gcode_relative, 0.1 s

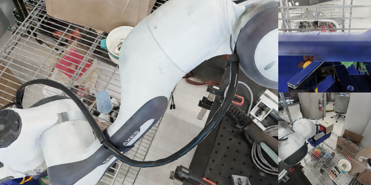R 656 293 29, 1 0 -100, -100 -6 -1, 29. Camera 371 351 848, 20 -41 -89, -90 -45 0

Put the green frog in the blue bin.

G91 G1 X1.8 Y0.2 Z0.0 A0.1 B-0.1 C0.0 S43.3
